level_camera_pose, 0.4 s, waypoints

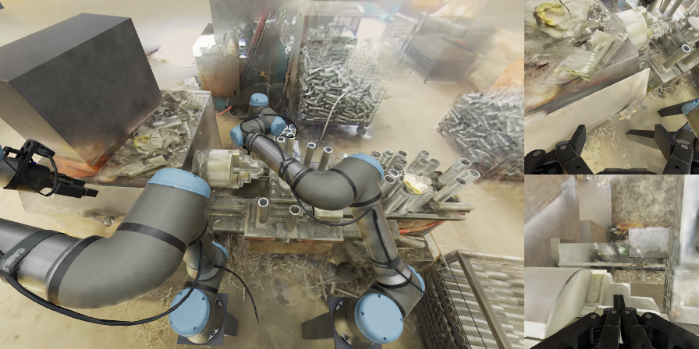R -66 755 772, -17 98 1, 98 17 -3, 0. L -543 529 373, 39 85 34, 83 -17 -52, 88. Camera 1857, 0 77 64, 100 -1 0
R484689443483598501598517497000 L364632343539585534583483448088

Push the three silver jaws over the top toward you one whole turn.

R483690442482598501598518497000
